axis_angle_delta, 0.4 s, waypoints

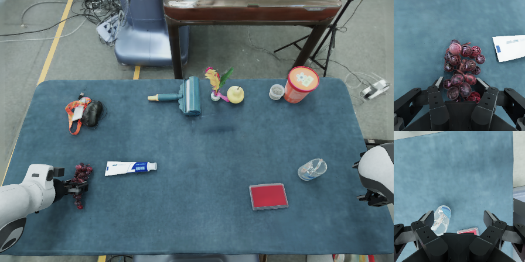R 365 -510 190, 0 0 -100, -99 16 0, 85. L 408 404 29, 36 -14 -92, -14 -99 10, 51. Camera 239 -27 856, 41 -1 -91, -2 -100 0

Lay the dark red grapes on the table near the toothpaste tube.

right position: -0.1 0.0 0.0; rotation: -0.09 0.90 -0.43 0.5; gripper: 8.5
left position: 1.7 0.9 -0.2; rotation: -0.41 -0.72 0.56 2.7; gripper: 1.2
